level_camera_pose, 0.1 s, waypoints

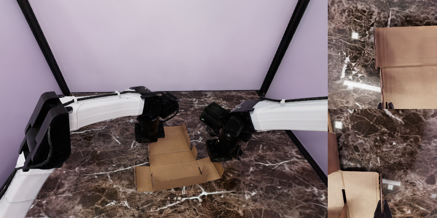R 182 534 346, -5 99 15, 99 2 16, 2. L -67 531 427, -11 97 24, 98 7 18, 1. Camera 580, -1 65 76, 100 1 0
R545634336495599515599502516002 L483633357489597524598507518001

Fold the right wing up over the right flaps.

R545634336494599515599503516000 L484637361490596527599506515000
